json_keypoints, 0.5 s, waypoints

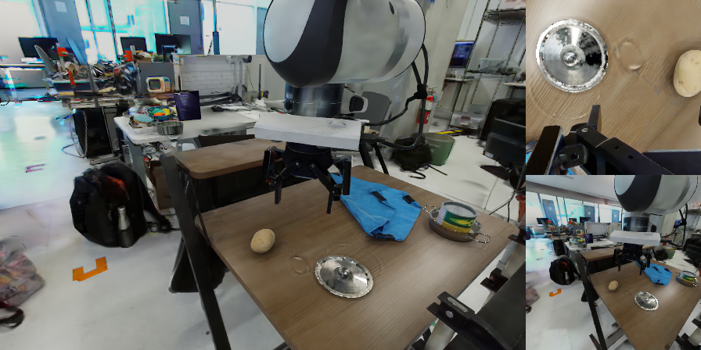R 592 158 100, -4 2 -100, 76 65 -1, 85. Camera 275 438 355, 77 -48 -42, -51 -86 3
{"arm": {"points": [596.1, 155.2, 219.5, 552.0, 123.6, 100.4, 631.4, 191.9, 98.9]}}

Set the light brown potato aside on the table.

{"arm": {"points": [632.5, 210.2, 153.7, 590.3, 181.7, 33.0, 677.8, 240.0, 34.5]}}
